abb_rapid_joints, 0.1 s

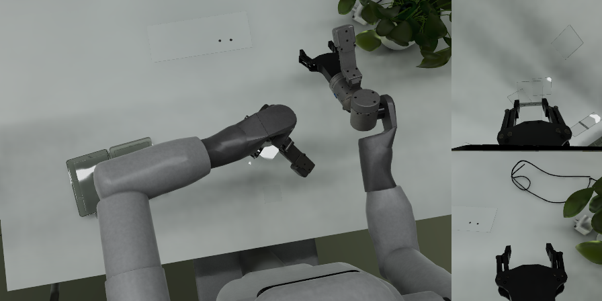R joints 8 7 -2 -86 4 40 8, 574 -217 114, 81 13 -58, 14 -99 -2, 72. L joints -72 6 107 -77 1 28 -65, 358 -38 57, -1 -1 -100, -69 72 0, 46. Camera 220 83 1131, 13 -2 -99, -16 -99 0
T_ROB_R: MoveAbsJ [7.8,7.2,-1.9,-85.9,4.2,39.8,7.9], vmax, fine, tool0;
T_ROB_R: g_MoveTo 72.4;
T_ROB_L: MoveAbsJ [-72.0,6.3,107.3,-77.5,1.2,28.2,-65.0], vmax, fine, tool0;
T_ROB_L: g_MoveTo 46.2;

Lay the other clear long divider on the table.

T_ROB_L: MoveAbsJ [-74.3,1.2,111.1,-74.5,3.0,16.7,-65.1], vmax, fine, tool0;
T_ROB_L: g_MoveTo 36.0;
